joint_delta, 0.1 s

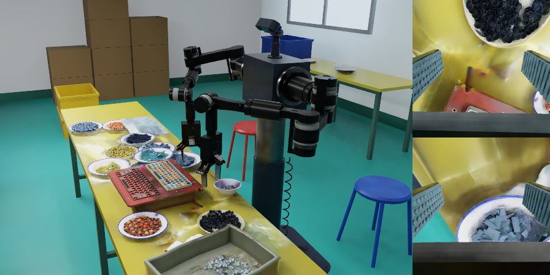R joints -12 74 -78 79 91 -13, 356 -150 81, -5 -11 -99, 97 -26 -2, 82. L joints -1 46 -90 89 -91 9, 409 264 153, 0 1 -100, 83 56 0, 83. Camera 945 1677 899, -32 -88 -34, -94 34 0

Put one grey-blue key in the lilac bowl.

R502408452498519543502 L500500500500500500501
